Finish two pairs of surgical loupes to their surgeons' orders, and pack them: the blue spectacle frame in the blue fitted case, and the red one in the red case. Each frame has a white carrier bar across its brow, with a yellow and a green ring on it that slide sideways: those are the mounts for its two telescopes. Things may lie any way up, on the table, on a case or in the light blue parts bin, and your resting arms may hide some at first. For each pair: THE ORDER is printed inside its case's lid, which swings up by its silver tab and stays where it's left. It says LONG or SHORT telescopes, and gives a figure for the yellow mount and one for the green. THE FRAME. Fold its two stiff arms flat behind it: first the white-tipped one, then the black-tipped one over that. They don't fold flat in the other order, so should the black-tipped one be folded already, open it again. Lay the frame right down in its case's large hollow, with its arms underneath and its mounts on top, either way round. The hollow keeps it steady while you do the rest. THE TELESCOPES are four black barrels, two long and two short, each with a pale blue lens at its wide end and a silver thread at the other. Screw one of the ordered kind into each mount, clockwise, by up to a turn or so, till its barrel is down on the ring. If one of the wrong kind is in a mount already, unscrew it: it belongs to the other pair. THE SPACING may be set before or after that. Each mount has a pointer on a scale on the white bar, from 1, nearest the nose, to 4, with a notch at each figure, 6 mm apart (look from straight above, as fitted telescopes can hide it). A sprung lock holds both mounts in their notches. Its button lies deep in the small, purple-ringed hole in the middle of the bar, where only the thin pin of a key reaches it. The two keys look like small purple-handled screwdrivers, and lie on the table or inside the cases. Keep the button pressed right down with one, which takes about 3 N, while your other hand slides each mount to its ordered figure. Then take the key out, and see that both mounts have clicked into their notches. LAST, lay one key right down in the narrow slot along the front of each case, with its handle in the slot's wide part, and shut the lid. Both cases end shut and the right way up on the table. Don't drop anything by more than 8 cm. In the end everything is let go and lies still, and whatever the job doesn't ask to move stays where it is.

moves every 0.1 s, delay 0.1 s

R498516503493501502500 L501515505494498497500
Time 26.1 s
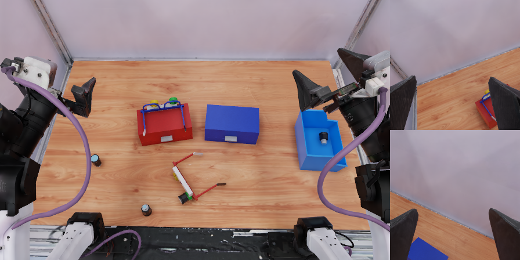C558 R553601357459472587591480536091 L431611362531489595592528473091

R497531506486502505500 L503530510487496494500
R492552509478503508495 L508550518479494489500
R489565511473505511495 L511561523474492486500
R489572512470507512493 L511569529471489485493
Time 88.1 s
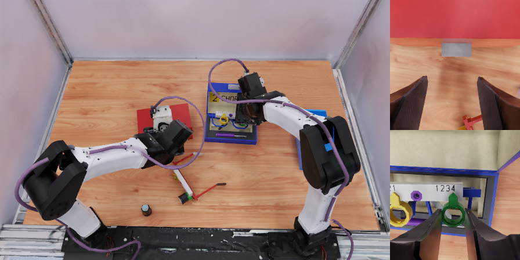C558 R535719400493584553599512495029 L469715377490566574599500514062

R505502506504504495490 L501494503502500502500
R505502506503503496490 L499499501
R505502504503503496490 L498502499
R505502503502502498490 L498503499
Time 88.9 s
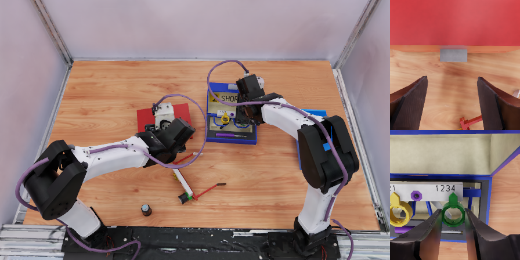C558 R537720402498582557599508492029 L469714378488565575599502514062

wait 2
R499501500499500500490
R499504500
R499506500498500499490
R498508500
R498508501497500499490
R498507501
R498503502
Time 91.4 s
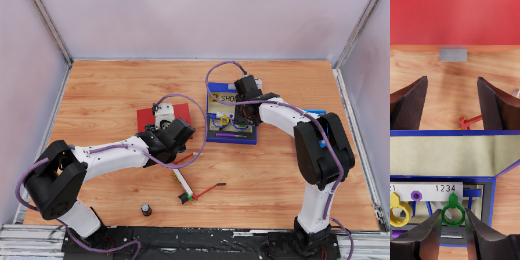C558 R536723402499584554599507492029 L470715378489565575599501514062

hold
R500500498
R499501497499499500490
R499501497
R499501497
R500502497
R499503497
R499503497
R500503497
R500503497
R501503497
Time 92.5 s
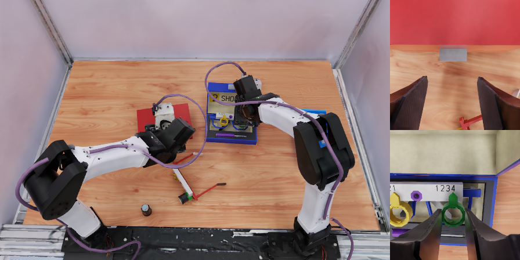C558 R536723401499584554599506492029 L470715378489565575599501514062

R503504498499500500490
R505504498
R506505497498501499490
R507505497
R507506497
R507505497
R506505499500501498490
R506505501502502496490
R506506501502502495490
R505507501503502494490
R503507501503501494490
R503508501502501494490
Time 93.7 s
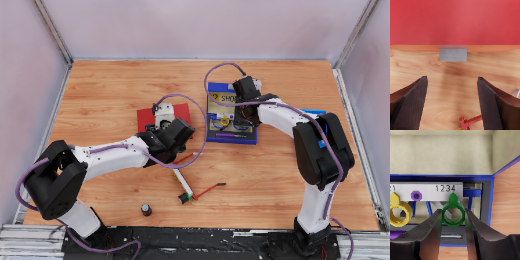C558 R536724401502583555600503491029 L470715378489565575599501514062

R503509499500500496490
R503510496498500498490
R503508497
R503508497
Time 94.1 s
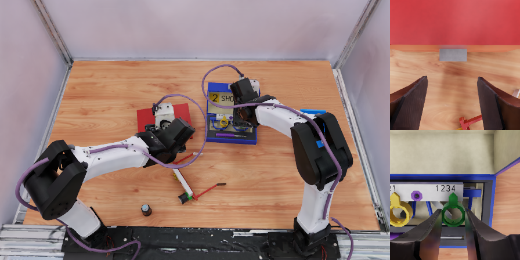C558 R536724401504583556600502491029 L470715378489565575599501514062

R503508497
R503508497
R503508497
R503507497
R503507497
R503507497
R501505496498499501490
R499503496497499504490
R498501496497498505490
R498499496497498506490
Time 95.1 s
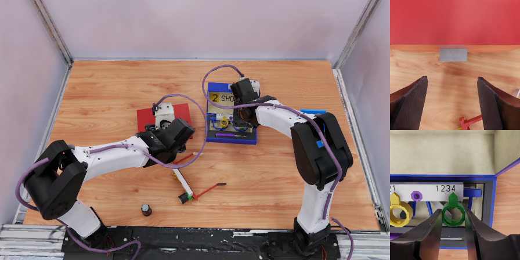C558 R536725401502583555600503491029 L470715378489565575599501514062

R499498497498499504490
R501498498499499503490
R501498498499499503490
R500498498499499503490
R500498497499499503490
R500498498499499503490
R501498497498499503490
R503499497498500502490
R503499497498500502490
R504500496498500502490
R504500496498500502490
R504500496498500502490
R505501496497500500490
R506502495497501498490
R505503495497500497490
R505504495497500496490
R503505495497500496490
R502506496497500497490
R502506496497500497490
R502506496497500497490
R502505496497500497490
R502505496497500497490
R502506496497500497490
R502505496497500497490
R502505496497500497490
R502505496497500497490
R501504496496499499490
R499502496496499502490
R498500496496498503490
R498498496496498505490
R499498497497499504490
R501497497497500502490
R501497497497500502490
R501497497497499502490
R500498497497499502490
R500498497497499503490
R501498497497500502490
R502499496497500502490
R504499496497500502490
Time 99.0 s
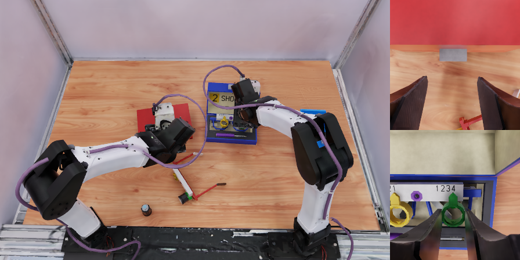C558 R536725401502583555600504491029 L470715378489565575599501514062

R504500496497500501490
R504500496497500501490
R504500496
R505501495497501498490
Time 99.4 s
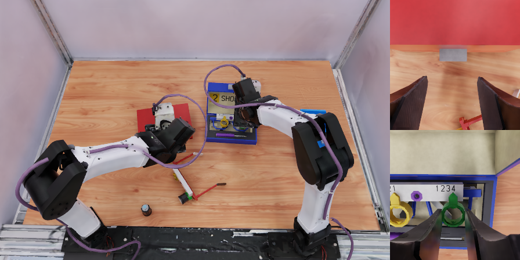C558 R536725401501584555600505492029 L470715378489565575599501514062

R506503494497501495490
R506504495497501494490
R505505494497501494490
R504506495497501494490
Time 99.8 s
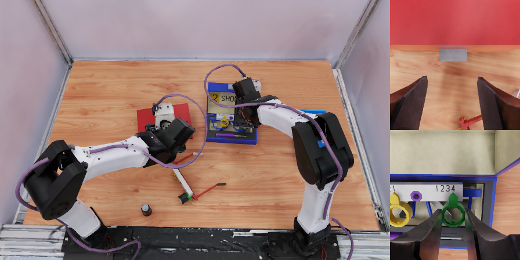C558 R536725401501584554600504491029 L470715378489565575599501514062

R501506496498500495490
R501506496498500495490
R502506496498500496490
R502506496498500496490
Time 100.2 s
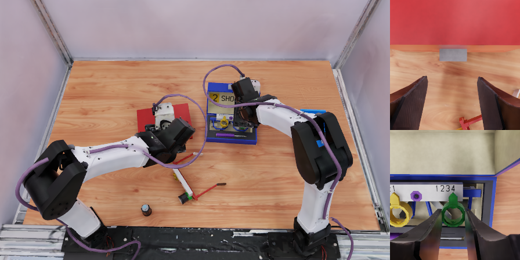C558 R536725401502584554600503491029 L470715378489565575599501514062

R502506496497500496490
R502506496497500496490
R502506496498500496490
R502506495498500497490
R502506496498500497490
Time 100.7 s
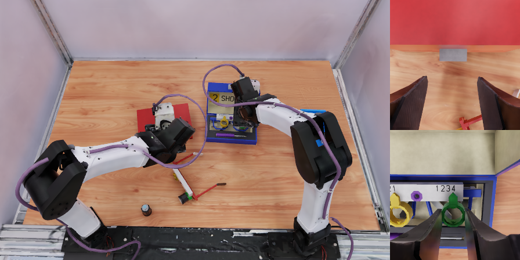C558 R536725401503584554600503491029 L470715378489565575599501514062

R502506495498500497490
R500504496498499500490
R498502497499499503490
R497499497499499504490
R497498497499498506490
R499498497499499504490
R501498497499500503490
R500498497
R500498497
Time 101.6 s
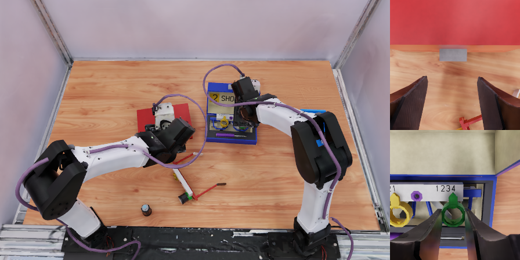C558 R536725401502584554600503491029 L470715378489565575599501514062

R500498497
R500498497
R501499497
R502499496
R503500496
R504501496
R504501496
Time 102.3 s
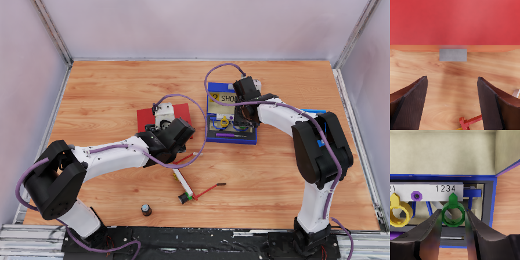C558 R536725401500585553599506491029 L470715378489565575599501514062

R504501496
R505502495499501496490
R506503494499501494490
R505504494498501493490
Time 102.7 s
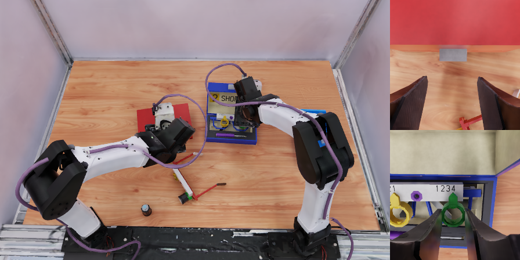C558 R536725401499584554599506491029 L470715378489565575599501514062

R505505494498501492490
R503506495498501493490
R501507496498500493490
R501506497498500494490
R499503500500500495490
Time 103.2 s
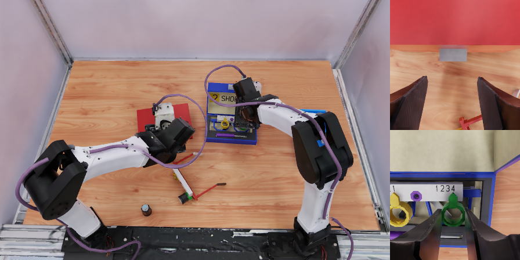C558 R537726400501585552600504491029 L470715378489565575599501514062

R499503500500500495490
R499503500500500495490
R499503500500500495490
R499503500500500496490
R500502500500500496490
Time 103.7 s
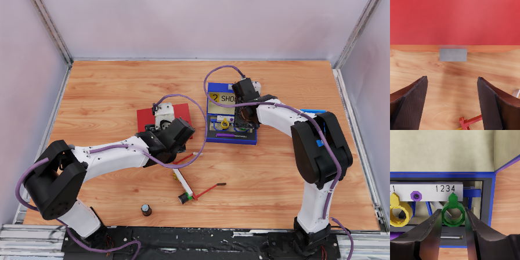C558 R537726400504585553600501491029 L470715378489565575599501514062

hold
hold
hold
hold
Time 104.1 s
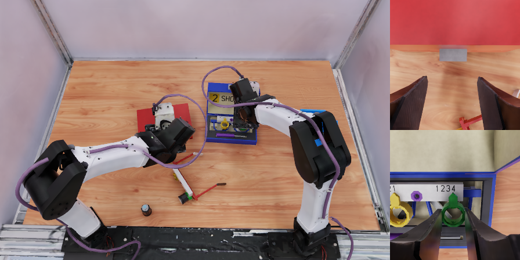C558 R537726400505585552600500491029 L470715378489565575599501514062

hold
R500501500500500500516
R500501500500500500516
R500501500500500500515
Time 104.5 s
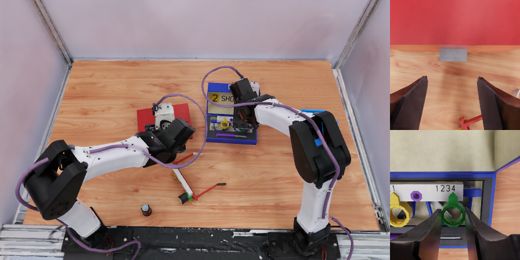C558 R537727399506586551600499491042 L470715378489565575599501514062

R500496503
R498494504502499502500
R497494504502499502500
R497494504502499502500
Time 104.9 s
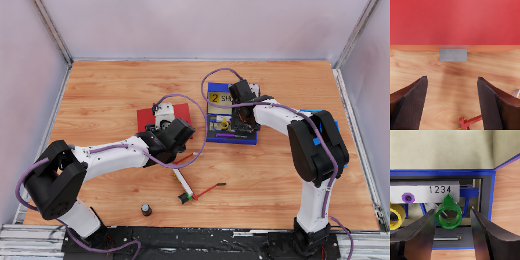C558 R537728399507586550600497491044 L470715378489565575599501514062

R499486496500499501500
R502479489499500500500
R502469486
R501461485
R497465492502500502500
R493472502505500503500
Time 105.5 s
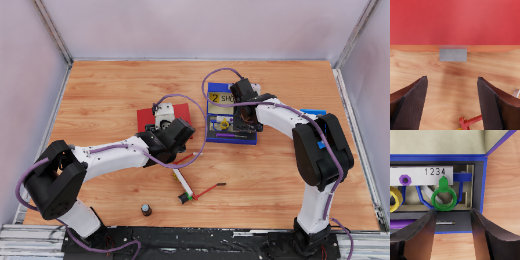C558 R539722394508588547600495491044 L470715378489565575599501514062

R492479509506500504500
R493483510506500504500
R493483510506501504500
R494483510506501503500
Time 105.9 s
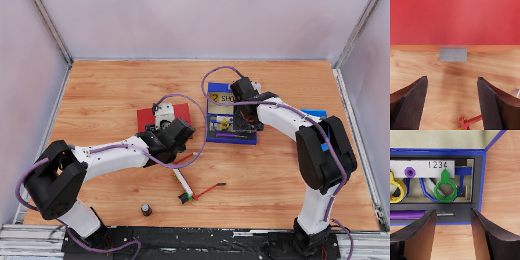C558 R538721394507588547600496492044 L470715378489565575599501514062

R494483510506501503500
R494483510506501503500
R494483510506501503500
R495484509506501503500
R496487507505501502500
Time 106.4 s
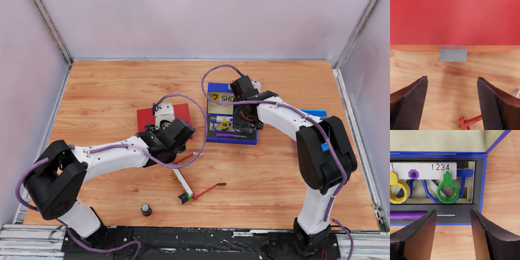C558 R537719395506587549600498492044 L470715378489565575599501514062

R497492504503501502500
R498496504
R499500502
hold
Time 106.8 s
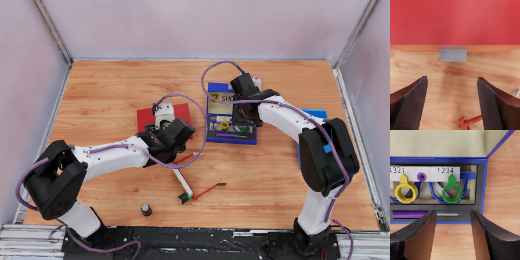C558 R537717396505586552600500492044 L470715378489565575599501514062

R501502501
R501502500
R501502500
R501502500
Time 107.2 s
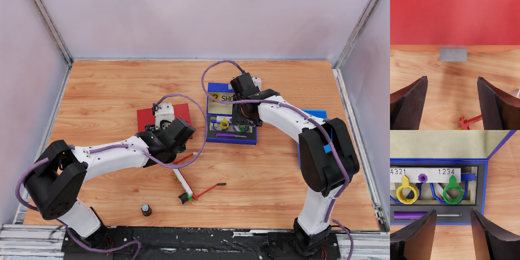C558 R536717397505585552600500491044 L470715378489565575599501514062

R501502500
R501502500
R501502500
R501502500
R501502500
R501502500
R501502500
R501502500
R501502500
R501502500 L502505508501501497500
R501502499 L505509517501501495500
L505510516501501495500
L502515515
R501502500 L502515512
